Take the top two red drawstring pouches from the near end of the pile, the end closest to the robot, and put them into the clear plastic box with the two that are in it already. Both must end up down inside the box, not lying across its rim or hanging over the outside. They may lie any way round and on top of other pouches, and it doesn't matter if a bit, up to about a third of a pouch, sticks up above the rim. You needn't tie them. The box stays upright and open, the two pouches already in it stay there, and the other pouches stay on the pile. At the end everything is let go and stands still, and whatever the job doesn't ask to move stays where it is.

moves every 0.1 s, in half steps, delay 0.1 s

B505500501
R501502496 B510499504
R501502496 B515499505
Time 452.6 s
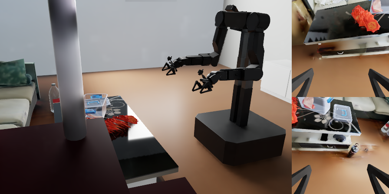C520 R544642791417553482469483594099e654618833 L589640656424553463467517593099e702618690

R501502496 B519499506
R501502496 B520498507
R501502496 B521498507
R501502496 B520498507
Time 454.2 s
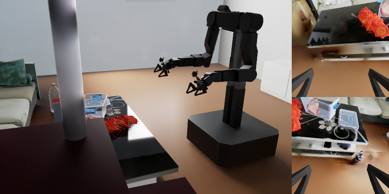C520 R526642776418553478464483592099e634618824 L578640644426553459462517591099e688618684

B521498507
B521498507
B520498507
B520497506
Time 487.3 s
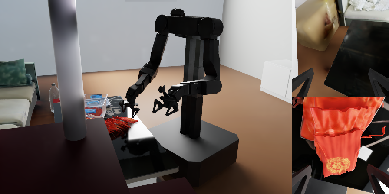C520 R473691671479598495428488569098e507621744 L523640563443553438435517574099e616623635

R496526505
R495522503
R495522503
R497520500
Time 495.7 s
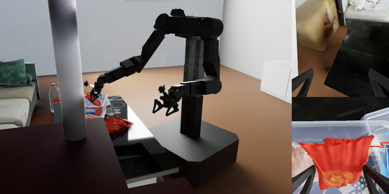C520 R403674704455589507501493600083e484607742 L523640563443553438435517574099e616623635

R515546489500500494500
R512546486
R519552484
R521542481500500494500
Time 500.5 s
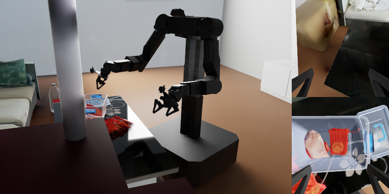C520 R418646702458591506501494600098e487607754 L523640563443553437435517574099e616623635

hold
hold
hold
hold
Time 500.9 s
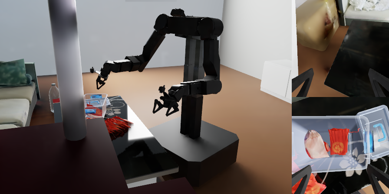C520 R418646702458591506501494600098e487607754 L523640563443553437435517574099e616623635

hold
hold
hold
hold
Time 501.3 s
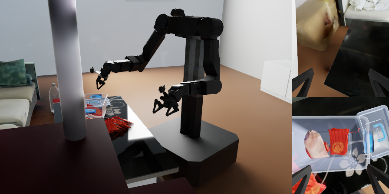C520 R418646702458591506501494600098e487607754 L523640563443553437435517574099e616623635

done
